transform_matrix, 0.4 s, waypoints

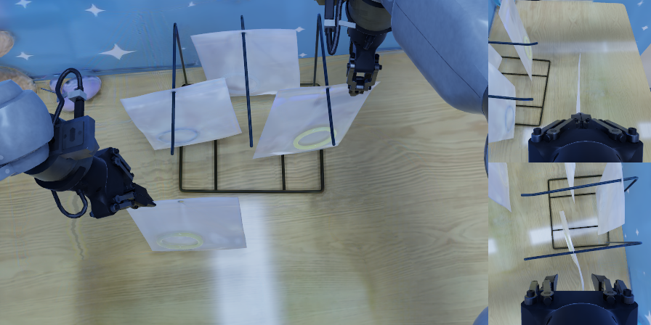R 548 -263 339, -1 0 -100, 98 -20 -1, 55. L 410 44 297, -9 -47 -88, -100 6 7, 2. Camera 100 -44 1328, 32 -5 -95, -14 -99 0
right matrix: 0.197 0.980 -0.006 0.548 0.980 -0.197 0.000 -0.263 -0.002 -0.006 -1.000 0.339; gripper: 0.055
left matrix: -0.020 -0.995 -0.094 0.410 -0.879 0.062 -0.473 0.044 0.477 0.074 -0.876 0.297; gripper: 0.002

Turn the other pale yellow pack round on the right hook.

right matrix: 0.212 0.977 0.003 0.529 0.977 -0.212 0.004 -0.320 0.005 0.002 -1.000 0.354; gripper: 0.089
left matrix: 0.019 -0.988 -0.154 0.404 -0.854 0.064 -0.517 -0.021 0.521 0.141 -0.842 0.294; gripper: 0.000
